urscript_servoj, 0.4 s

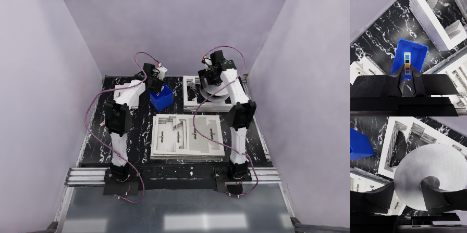R joints 12 128 137 -69 -6 -9, 502 -184 200, 47 20 -86, 39 -92 0, 79. L joints -18 120 108 -37 13 16, 501 122 150, 54 -41 -74, -61 -79 0, 16. Camera -191 35 956, 52 -2 -85, 0 -100 2
servoj([0.2119, 2.2397, 2.3899, -1.2032, -0.1114, -0.1511]) # right
rq_move(25) # right
servoj([-0.3073, 2.0993, 1.8805, -0.6419, 0.2295, 0.2835]) # left
rq_move(209) # left

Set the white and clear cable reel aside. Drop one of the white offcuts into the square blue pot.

rq_move(146) # right
servoj([-0.3086, 2.1081, 1.8901, -0.6503, 0.2308, 0.2808]) # left
rq_move(133) # left
